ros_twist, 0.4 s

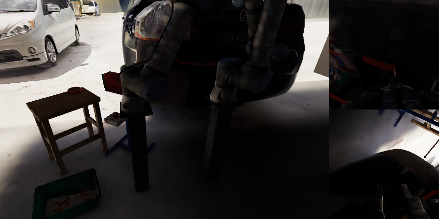R 174 -450 665, 55 59 -59, -11 75 65, 27. L 441 -401 1013, 81 22 -55, 25 -97 0, 2. Camera -888 276 1096, 85 -18 -49, -20 -98 0

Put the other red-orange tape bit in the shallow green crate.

right_twist: {linear: {x: 0.000, y: 0.000, z: 0.000}, angular: {x: 0.00, y: 0.00, z: 0.00}}
right_gripper: {position: 0.026}
left_twist: {linear: {x: -0.066, y: 0.159, z: 0.033}, angular: {x: -0.07, y: 0.21, z: 0.02}}
left_gripper: {position: 0.000}
